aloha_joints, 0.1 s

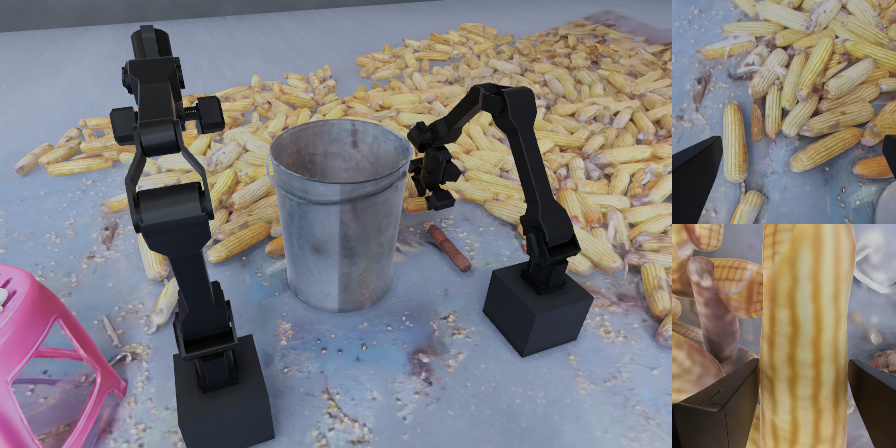R joints 4 130 81 -28 6 94, 449 -314 61, 23 -8 -97, -97 -1 -23, 42. L joints -1 71 75 -44 0 -1, 357 323 406, 76 -1 -65, -1 -100 1, 86. Camera -523 302 761, 78 -27 -57, -34 -94 -1
[-0.015, 1.240, 1.304, -0.772, 0.002, -0.017, 1.00, 0.073, 2.262, 1.407, -0.483, 0.101, 1.635, 0.49]

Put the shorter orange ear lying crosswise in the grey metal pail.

[-0.015, 1.240, 1.304, -0.772, 0.002, -0.017, 1.00, 0.075, 2.258, 1.406, -0.475, 0.105, 1.639, 0.00]
